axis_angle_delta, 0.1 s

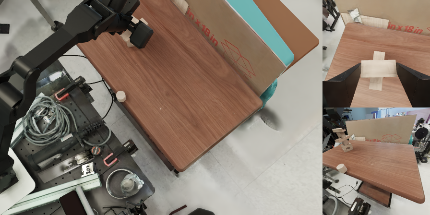R 560 150 141, 56 16 -82, 27 -96 -1, 56. Camera 317 -337 1115, 16 22 -96, 82 -58 0

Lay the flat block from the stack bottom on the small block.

position: 0.0 0.0 -0.3; rotation: 0.50 -0.36 0.78 0.3; gripper: 5.0
